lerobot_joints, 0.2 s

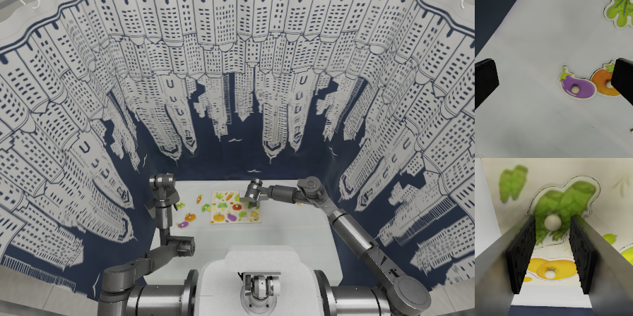R joints -11 113 -29 -40 -89 -60 64, 598 -28 25, 21 2 -98, -8 100 0, 26. L joints -121 -100 91 -105 14 135 -39, 478 442 105, 0 3 -100, 69 -72 -2, 94. Camera -114 46 1277, 65 1 -76, 1 -100 -1
{"right_j1.pos": -10.8, "right_j2.pos": 112.6, "right_j3.pos": -29.3, "right_j4.pos": -40.4, "right_j5.pos": -88.9, "right_j6.pos": -60.5, "right_j7.pos": 63.7, "right_grip.pos": 27, "left_j1.pos": -121.4, "left_j2.pos": -100.2, "left_j3.pos": 90.9, "left_j4.pos": -104.5, "left_j5.pos": 14.3, "left_j6.pos": 135.4, "left_j7.pos": -39.5, "left_grip.pos": 100}

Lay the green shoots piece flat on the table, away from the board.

{"right_j1.pos": -12.6, "right_j2.pos": 111.6, "right_j3.pos": -24.6, "right_j4.pos": -40.0, "right_j5.pos": -94.1, "right_j6.pos": -62.4, "right_j7.pos": 63.0, "right_grip.pos": 7, "left_j1.pos": -121.4, "left_j2.pos": -100.2, "left_j3.pos": 90.9, "left_j4.pos": -104.5, "left_j5.pos": 14.3, "left_j6.pos": 135.4, "left_j7.pos": -39.5, "left_grip.pos": 100}
